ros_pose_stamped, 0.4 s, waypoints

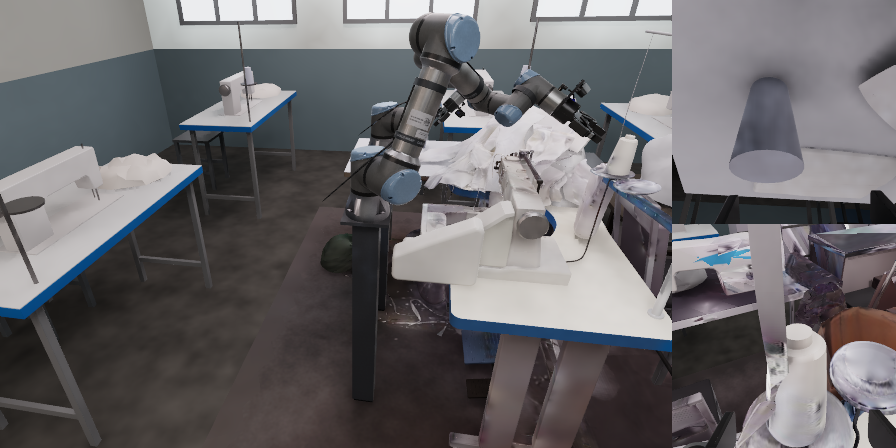R 730 -148 382, 78 -37 -50, -42 -91 0, 87. L 236 945 114, -67 -18 -72, 25 -97 0, 87. Camera 144 -1607 812, -17 86 -48, 98 18 -2
right_pose: {position: {x: 0.7297, y: -0.1475, z: 0.3825}, orientation: {x: 0.847, y: -0.187, z: 0.486, w: 0.108}}
right_gripper: {position: 0.0869}
left_pose: {position: {x: 0.2357, y: 0.9451, z: 0.1140}, orientation: {x: 0.920, y: 0.116, z: -0.370, w: 0.049}}
left_gripper: {position: 0.0869}

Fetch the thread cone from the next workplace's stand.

right_pose: {position: {x: 0.7298, y: -0.1476, z: 0.3825}, orientation: {x: 0.847, y: -0.187, z: 0.486, w: 0.109}}
right_gripper: {position: 0.0876}
left_pose: {position: {x: 0.2386, y: 0.9687, z: 0.1045}, orientation: {x: 0.915, y: 0.121, z: -0.381, w: 0.052}}
left_gripper: {position: 0.0872}
